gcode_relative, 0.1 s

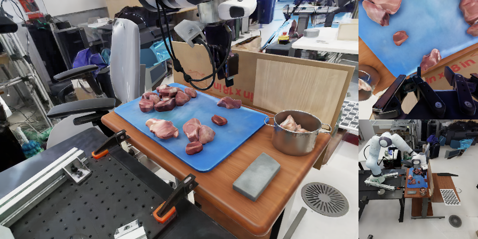R 641 12 107, 14 -2 -99, 46 89 5, 52. Camera 169 -349 358, 52 66 -54, 73 -67 -11

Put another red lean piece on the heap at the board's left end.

G91 G1 X1.1 Y-2.3 Z0.4 A0.0 B0.0 C0.0 S51.8
